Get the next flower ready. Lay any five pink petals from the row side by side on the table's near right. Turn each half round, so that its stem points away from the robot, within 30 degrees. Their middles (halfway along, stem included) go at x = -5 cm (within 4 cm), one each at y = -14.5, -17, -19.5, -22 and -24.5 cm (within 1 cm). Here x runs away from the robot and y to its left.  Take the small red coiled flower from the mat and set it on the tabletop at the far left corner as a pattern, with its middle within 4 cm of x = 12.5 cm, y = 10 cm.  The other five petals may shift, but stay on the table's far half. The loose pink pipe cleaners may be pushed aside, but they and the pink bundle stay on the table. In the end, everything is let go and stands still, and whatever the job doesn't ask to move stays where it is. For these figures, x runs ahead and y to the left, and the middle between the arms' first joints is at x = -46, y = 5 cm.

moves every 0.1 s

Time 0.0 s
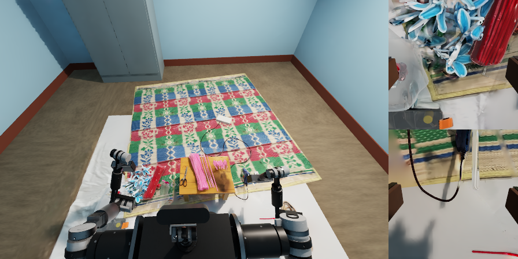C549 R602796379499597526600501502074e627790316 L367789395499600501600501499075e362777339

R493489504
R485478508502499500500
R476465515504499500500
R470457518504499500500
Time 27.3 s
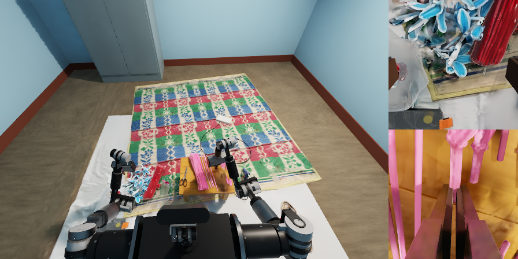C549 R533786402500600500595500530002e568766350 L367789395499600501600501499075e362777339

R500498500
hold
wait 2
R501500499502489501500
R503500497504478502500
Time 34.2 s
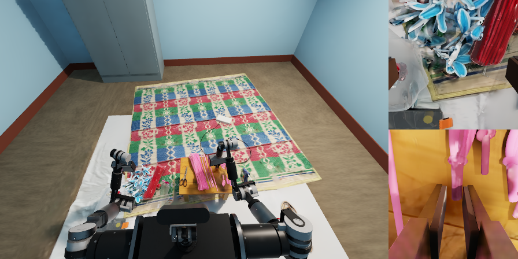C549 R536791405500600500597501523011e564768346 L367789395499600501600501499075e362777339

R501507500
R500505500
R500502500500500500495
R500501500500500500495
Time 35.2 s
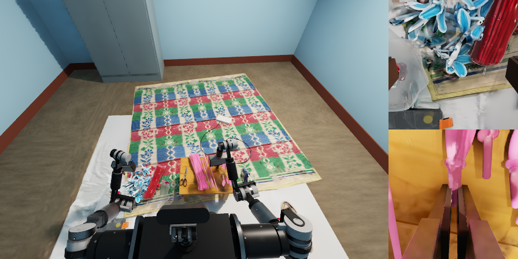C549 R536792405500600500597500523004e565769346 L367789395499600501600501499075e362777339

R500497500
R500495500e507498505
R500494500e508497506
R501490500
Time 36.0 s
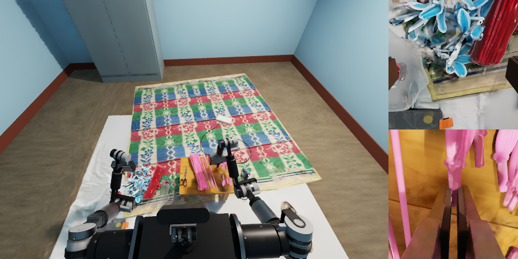C549 R536785405500600500597500523004e566766350 L367789395499600501600501499075e362777339

hold
hold
hold
R500499498502488501500
R501499496504477502500
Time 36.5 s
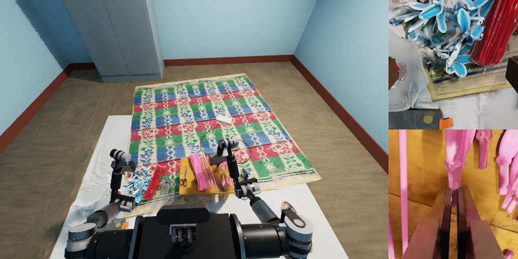C549 R536785404498600502593501536004e568767350 L367789395499600501600501499075e362777339

R502501494506466502500
R502501493508457502500
R503501493508456500500
R503501492508456499500
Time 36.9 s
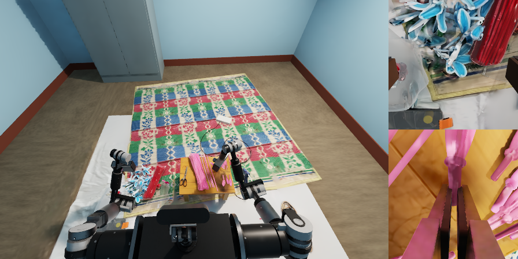C549 R536785401492599510553496585004e579771349 L367789395499600501600501499075e362777339

R503500492508455497500
R503500492507455495500
R503500493506456494500
R503500493505456494500
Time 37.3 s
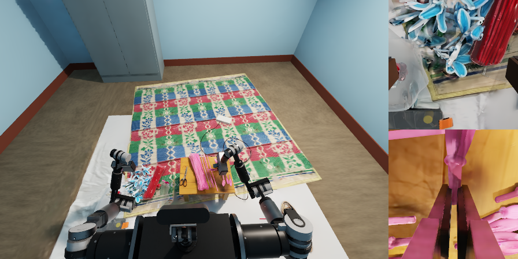C549 R537785398490599514494485599004e589772351 L367789395499600501600501499075e362777339

R503500492505455494500
R503500492505454493500
R504500492505455493500
R503500493505455493500
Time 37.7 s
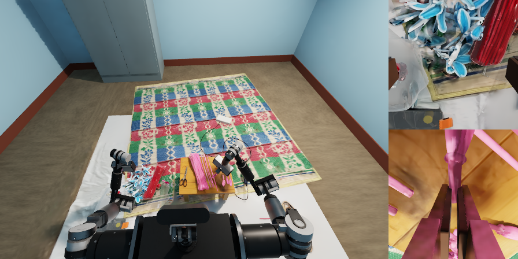C549 R538785394489598514424483563004e600768355 L367789395499600501600501499075e362777339

R503501493501455492500
R504501492498455490500e503487511
R503505493494460490500e494489510
R501509493490466490500
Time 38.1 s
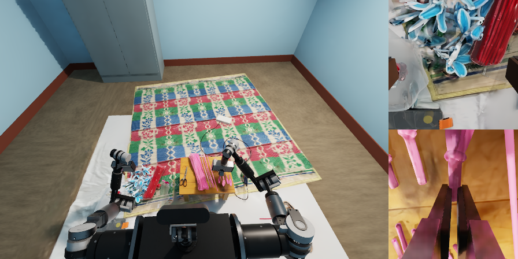C549 R539787390497600503400497503004e602763359 L367789395499600501600501499075e362777339

R501511497494482495500
R500512500499496499500
R500511499e493513491
R500508500e491513490
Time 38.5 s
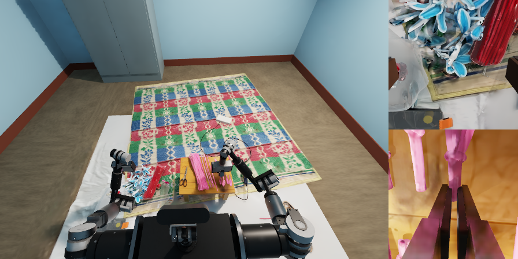C549 R540791390500600500400500494004e600764358 L367789395499600501600501499075e362777339

R499504499500500501514
R500501499500500500507
hold
hold
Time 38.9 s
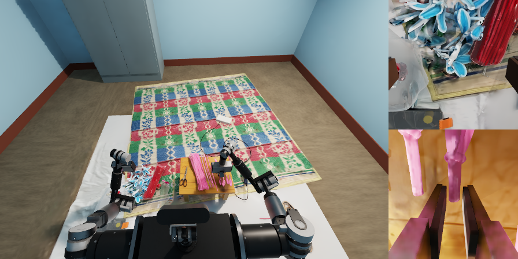C549 R539792390500600500400500494011e599765357 L367789395499600501600501499075e362777339

hold
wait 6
R500493500
R500486500
R499483505505515505500
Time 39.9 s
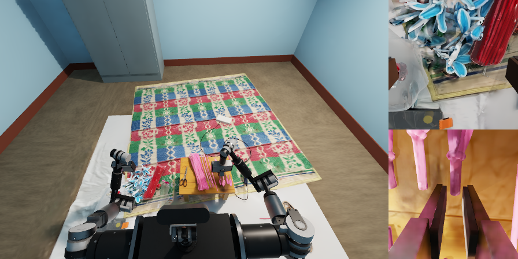C549 R539788390499600502400499499011e598765358 L367789395499600501600501499075e362777339

R499483509510530509500e493515487
R501490509507538509500e488520483
R500496509503543510500
R500499510500544509500
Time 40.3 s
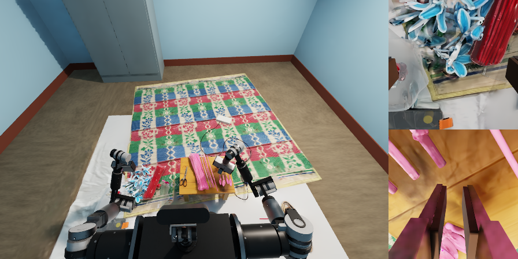C549 R540784395491599514419484556011e594771352 L367789395499600501600501499075e362777339

R500499510497544507500
R499499510495545507500
R499499510495545507500
R499499510495544507500
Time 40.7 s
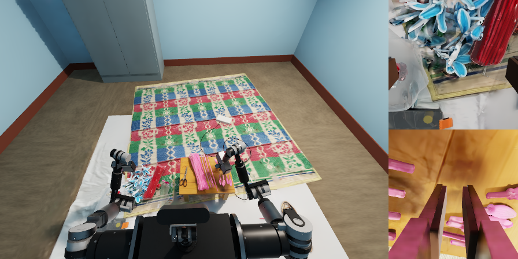C549 R540784400490599514476484596011e584773349 L367789395499600501600501499075e362777339

R499498510495544507500
R500498509494544505500
R500499509493544504500
R499498510493544502500
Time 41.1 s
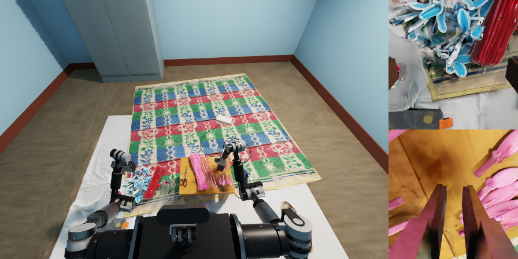C549 R540783404493599511545494589011e574771348 L367789395499600501600501499075e362777339

R499498510492544501500
R500498510492542500500
R500498509492540498500e486483510
R499498507495529498500e494487509
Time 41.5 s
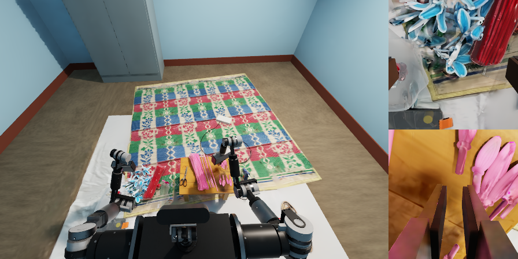C549 R540783408499600502588500547011e565765350 L367789395499600501600501499075e362777339

R500498505497519498500
R500499502498510499500
hold
hold
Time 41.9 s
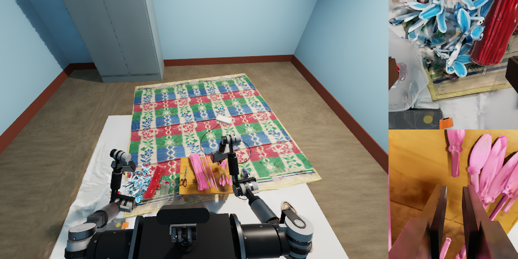C549 R540782409500600500594500535011e564763351 L367789395499600501600501499075e362777339

hold
R501506499500495500500
R502512497500490500500
R502517496500489500500
R502519496500489500500
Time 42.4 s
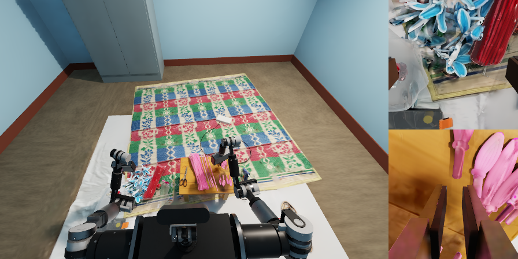C549 R541788408500600500588500548011e566766349 L367789395499600501600501499075e362777339

R501515497500494500500
R501511499e509506498
R500507500e509504500
R501505500
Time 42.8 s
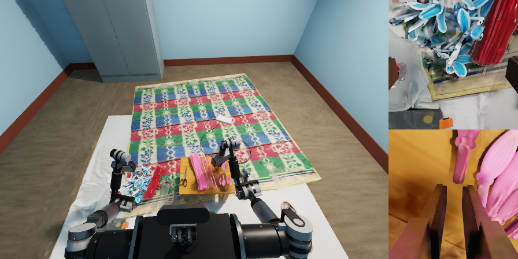C549 R541792407500600500586500550011e569769348 L367789395499600501600501499075e362777339

R499503502
R498501505
R496500503500505500500
R495500499500510500500
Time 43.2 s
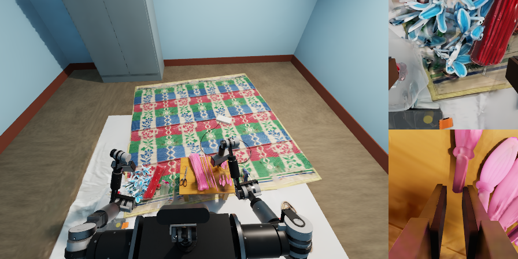C549 R540792408500600500589500545011e568768349 L367789395499600501600501499075e362777339

R496500501500509500500
R497500505500508500500e502496504
R498500507500508500500e503495506
R499500508500507500500
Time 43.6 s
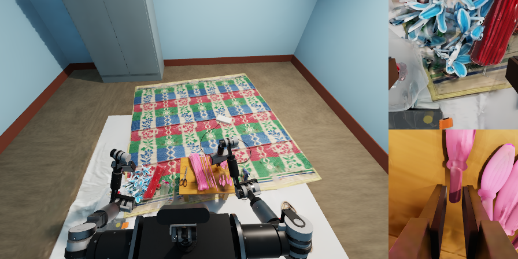C549 R539792410500600500594500535011e568767349 L367789395499600501600501499075e362777339

R499499504500504500495
R500499500500501500495
R500500500500500500495
hold
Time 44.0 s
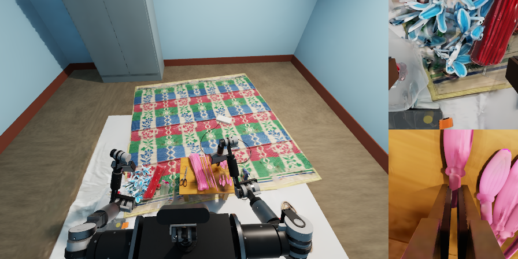C549 R538792411500600500595500532004e567766350 L367789395499600501600501499075e362777339

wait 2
R500500500500500500507
R500499500
R500497500
R500495500
